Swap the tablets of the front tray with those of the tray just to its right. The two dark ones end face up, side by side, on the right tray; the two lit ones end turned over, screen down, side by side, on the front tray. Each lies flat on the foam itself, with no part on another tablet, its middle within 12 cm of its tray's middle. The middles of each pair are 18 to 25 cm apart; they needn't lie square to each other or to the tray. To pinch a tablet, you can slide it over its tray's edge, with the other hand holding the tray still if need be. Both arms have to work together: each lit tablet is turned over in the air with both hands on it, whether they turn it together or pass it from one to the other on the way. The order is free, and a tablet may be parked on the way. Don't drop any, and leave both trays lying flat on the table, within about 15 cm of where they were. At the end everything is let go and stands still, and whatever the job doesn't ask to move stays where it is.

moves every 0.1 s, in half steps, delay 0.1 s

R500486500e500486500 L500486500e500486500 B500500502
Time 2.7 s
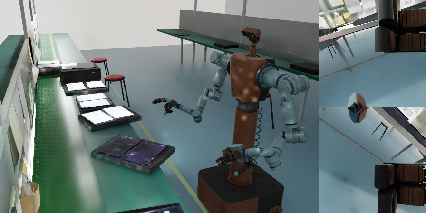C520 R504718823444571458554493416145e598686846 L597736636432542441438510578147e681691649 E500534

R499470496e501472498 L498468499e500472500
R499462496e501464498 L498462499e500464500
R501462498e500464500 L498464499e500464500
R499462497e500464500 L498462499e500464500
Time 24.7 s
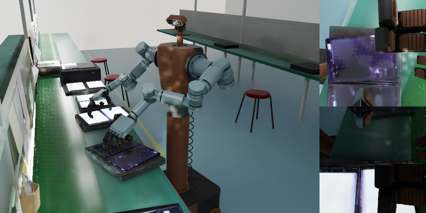C520 R402680717547588498587454517111e426647817 L446678606525589537461544419111e542622601 E500534

R439486423528466509500 L498502499
R461490450517480507500 Le506530509
R482490476505494503500 Le507536512
R495498489e503504488 L502504504
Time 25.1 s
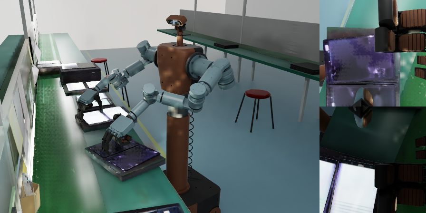C520 R393679705541589518586455526111e417637804 L446678605525590537461544419111e542625602 E500534

R497498498e506508495
hold
hold
hold
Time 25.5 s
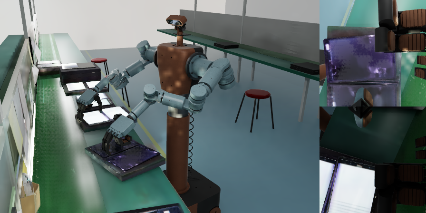C520 R393679705541590518586456526111e417638803 L447678605525589537461544419111e543626602 E500534

hold
hold
B499497494
B498493488
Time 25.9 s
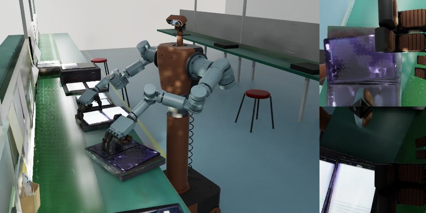C520 R393679705541590518586456526111e418638804 L447678605525589537461544419111e542626603 E500534

B497490484
B496488481
B496488480
B495488480
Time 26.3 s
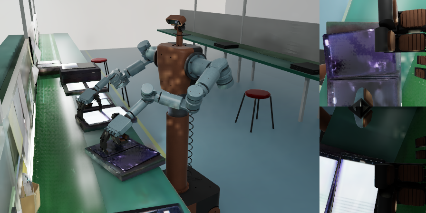C520 R391679712541590517587456523111e419638809 L442678611526589536458544421111e538626604 E500534

B495488480
B495487480
B495487480
B496487480
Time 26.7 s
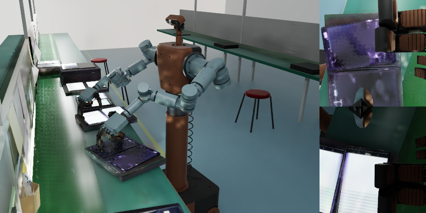C520 R390679720542590515587456520111e421638816 L436678617527589535455544422111e532626607 E500534

B496488479
B496488479
B495488480
B495488480
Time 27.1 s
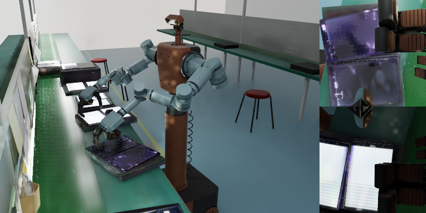C520 R389679729542590514588456517111e423638824 L431678624529589534452544424111e526626610 E500534

B495487480
B495488480
B495487479
B496488479
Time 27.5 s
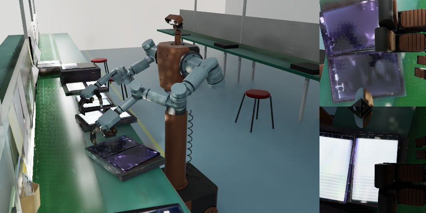C520 R388679737543590512589456513111e426638831 L426678631530589533449544426111e521626614 E500534

B496487480
B496487480
B495487480
B495487480
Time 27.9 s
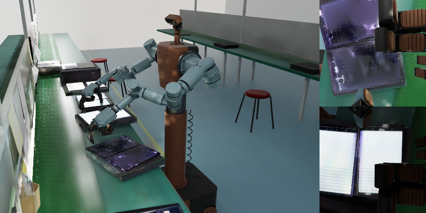C520 R387679746543590510589456510111e429638838 L421678638531589532447544428111e516626617 E500534

B496491485
B498494490
B499497495
hold
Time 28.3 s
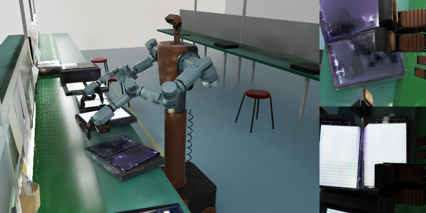C520 R387679752544590509589456507111e431638842 L418678643532589531445544430111e512626620 E500534

hold
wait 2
R494504498 L495504496
R488510497 L490508494
R465532496 L472532484498502499500
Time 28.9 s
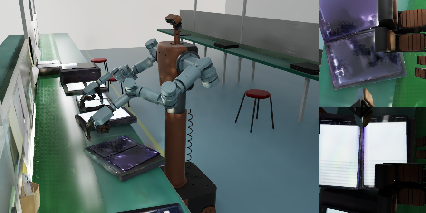C520 R386679752544590509589456507111e432638842 L417679642532589531445544429111e511628621 E500534

R442552494 L455554473e490528535
R454568496 L467574480e494538541
R474576500e522530479 L481586492
R501562507e525532493 L500574506
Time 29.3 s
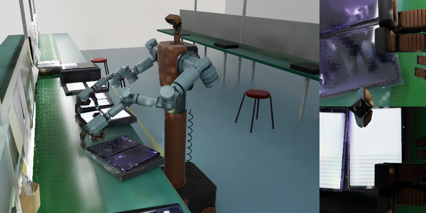C520 R376693751543590509590456507111e433640840 L410694638533590529444543429111e511632627 E500534

R520540510 L512554513
R532520517 L521530524
R543510522 L528514533
R547506523 L528504537
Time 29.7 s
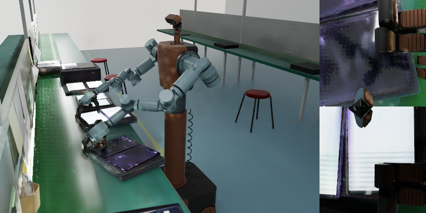C520 R382697754543590508590457507121e438646843 L413701642533590529444543429114e512637630 E500534

R549504524 L531502541
R550504527 L531500541
R550504527501500498495 L534502540
R548504526501500498495 L534502540
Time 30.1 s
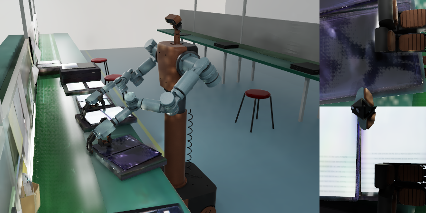C520 R392698759543590508590456507126e441649849 L420701651532590530445543429116e514640630 E500534

R548504524500500500493 L531502541
R545504523502500501493 L528502537
R541502521501500498493 L527500535
R524502514 L517500522
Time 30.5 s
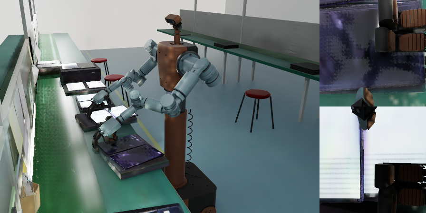C520 R401698763543590509590456507127e445651854 L426701658532590529445543429116e516643631 E500534

R512504507 L506500511
R506502502 L503500503
hold
hold
